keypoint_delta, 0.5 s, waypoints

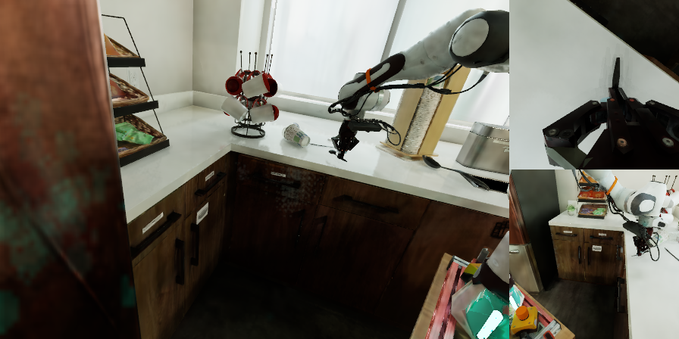R 429 354 1010, 0 100 0, -97 0 -25, 7. Camera 389, 5 42 91, 99 -12 0

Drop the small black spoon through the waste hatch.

R510414479492501496506501500
